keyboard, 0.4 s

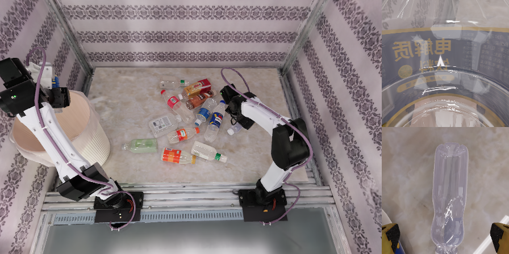R 254 846 536, 35 87 35, 69 1 -73, 82. L -450 578 438, -28 74 61, 96 19 21, 56. Camera 950, 2 87 49, 100 -2 0

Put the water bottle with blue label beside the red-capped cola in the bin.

R> s1 x1 L> a31 f5 s38 q11 l1 x20
